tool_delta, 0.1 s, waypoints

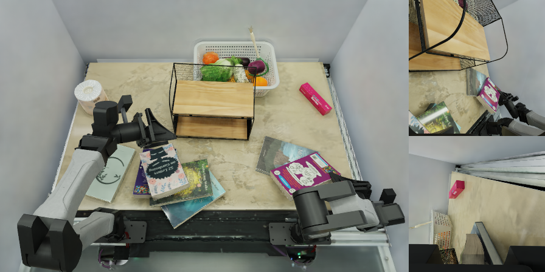R 436 884 326, 7 40 92, 14 91 -40, 24. L -111 736 394, 85 35 38, 46 -86 -22, 69. Camera 959, 0 87 49, 100 0 0

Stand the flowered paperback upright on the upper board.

R490498500500498500476 L464535488471486505501
